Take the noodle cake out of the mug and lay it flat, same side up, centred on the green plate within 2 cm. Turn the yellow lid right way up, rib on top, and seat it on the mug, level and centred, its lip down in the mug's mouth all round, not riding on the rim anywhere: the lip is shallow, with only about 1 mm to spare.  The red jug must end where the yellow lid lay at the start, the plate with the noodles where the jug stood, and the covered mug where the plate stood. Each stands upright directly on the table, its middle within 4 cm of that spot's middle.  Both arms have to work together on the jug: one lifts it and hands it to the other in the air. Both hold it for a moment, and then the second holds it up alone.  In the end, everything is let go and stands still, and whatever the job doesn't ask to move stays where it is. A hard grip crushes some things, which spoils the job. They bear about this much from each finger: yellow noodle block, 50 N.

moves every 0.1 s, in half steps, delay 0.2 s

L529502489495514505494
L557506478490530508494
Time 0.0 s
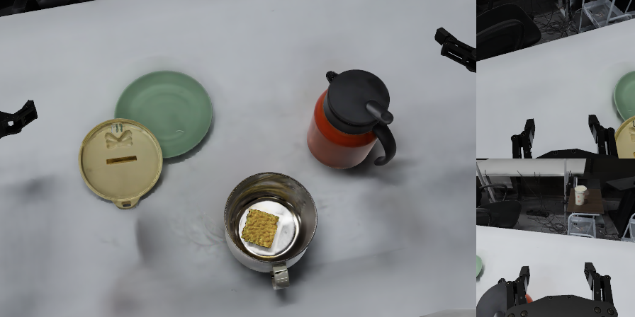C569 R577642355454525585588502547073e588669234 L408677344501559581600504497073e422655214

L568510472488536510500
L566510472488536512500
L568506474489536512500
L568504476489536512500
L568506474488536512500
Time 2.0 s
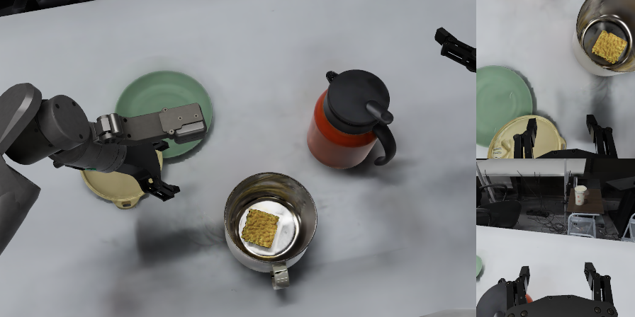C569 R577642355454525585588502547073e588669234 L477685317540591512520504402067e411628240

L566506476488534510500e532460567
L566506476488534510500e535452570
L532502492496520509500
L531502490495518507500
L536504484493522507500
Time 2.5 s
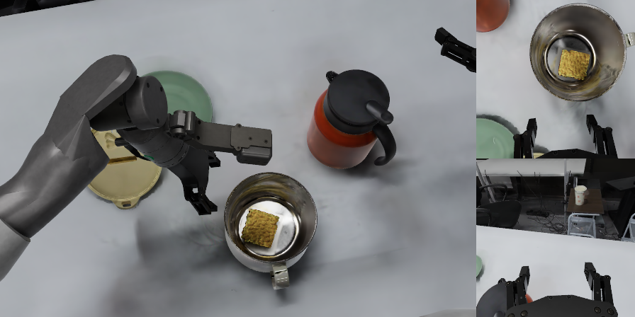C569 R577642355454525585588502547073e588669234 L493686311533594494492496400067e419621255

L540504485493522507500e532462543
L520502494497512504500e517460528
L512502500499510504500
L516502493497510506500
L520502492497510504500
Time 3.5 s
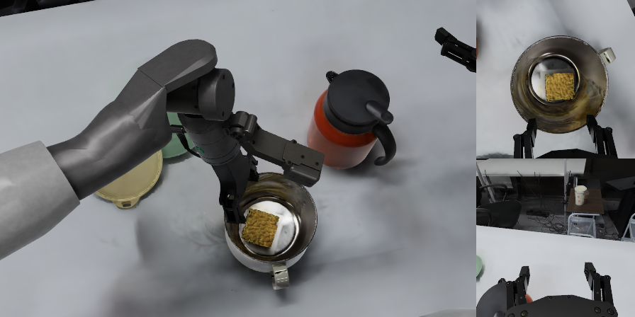C569 R577642355454525585588502547073e588669234 L505687306523595480470487406067e429609267

L507502497e512464511
Le508464510
L491500506
hold
hold
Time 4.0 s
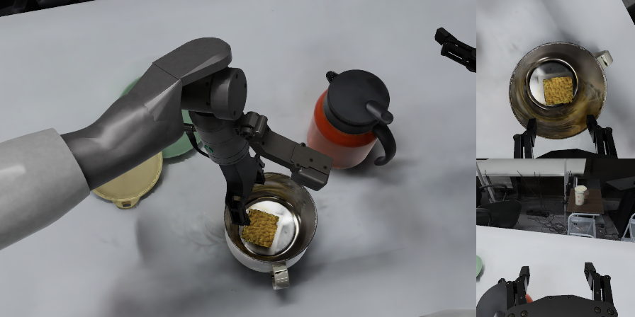C569 R577642355454525585588502547073e588669234 L506688305522595478467486407067e432605270

hold
hold
hold
hold
hold
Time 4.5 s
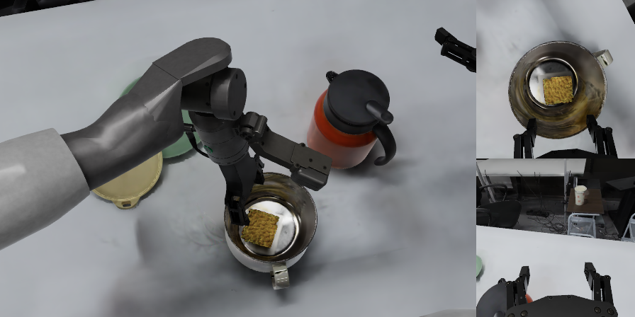C569 R577642355454525585588502547073e588669234 L506688305522595478467486407067e432606269

L512524490507500497500
L524550480513500496500
L526564468513500496500
L521562474507500497500e501526496
L516556479e508520502
L511546488500502500500
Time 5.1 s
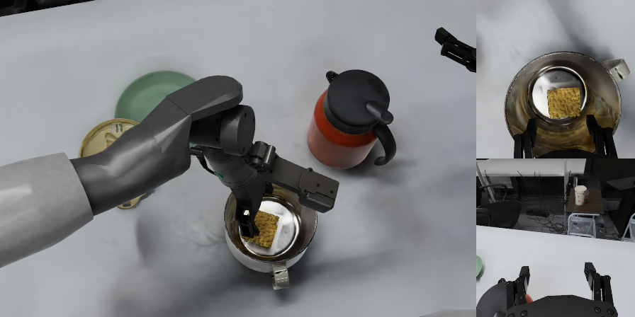C569 R577642355454525585588502547073e588669234 L511698302525596487468496405067e431610268

L510538492
L507532493
L505526495
L503520496
L504518499
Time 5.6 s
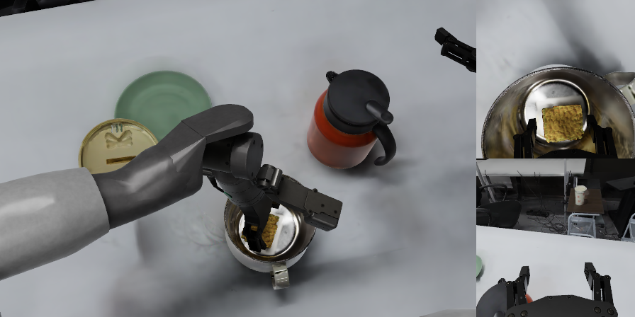C569 R577642355454525585588502547073e588669234 L513707300525596487467496406067e433615269

L504516499
L502512498
L502512498
L502516498
L502512498
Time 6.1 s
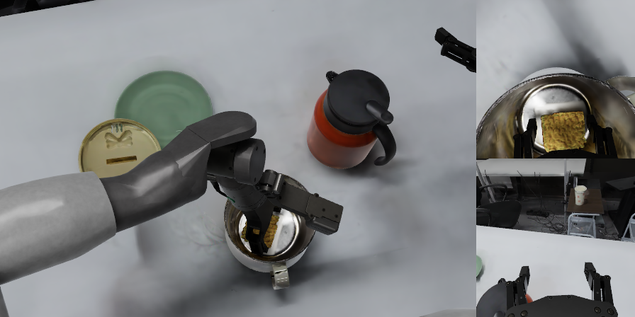C569 R577642355454525585588502547073e588669234 L514710300525596487467496406067e434616269

L500506498502500500494
L500502500502500500494
L498502498500500500488
L498502500500500500488
L498502498500500500488
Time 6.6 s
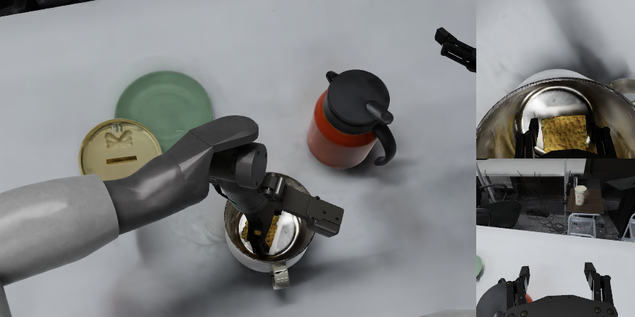C569 R577642355454525585588502547073e588669234 L515711300525596488467497406059e435617269

L500502498500500500488
L500502500500500500494
L500502500500500500494
L500502500498500500494
L500502500498500500504
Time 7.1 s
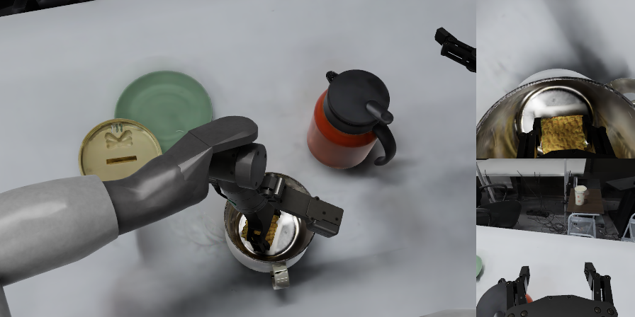C569 R577642355454525585588502547073e588669234 L515712299525596488467497406053e435617269

L500502500
hold
hold
L500452500
L500404500
L502374509
